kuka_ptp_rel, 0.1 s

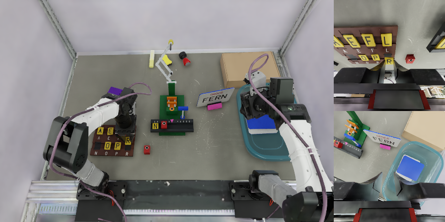R joints -1 59 57 -45 -18 -19, 272 -265 200, 64 31 -70, 44 -90 0, 39. L joints -21 91 55 -54 0 -19, 211 213 48, 1 -1 -100, -3 -100 1, 25. Camera -167 8 959, 49 4 -87, 1 -100 -4

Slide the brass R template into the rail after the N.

R: GRIP(39.9)
L: PTP_REL {A1 -0.66, A2 3.74, A3 4.32, A4 -0.70, A5 0.08, A6 -1.00}
L: GRIP(15.2)
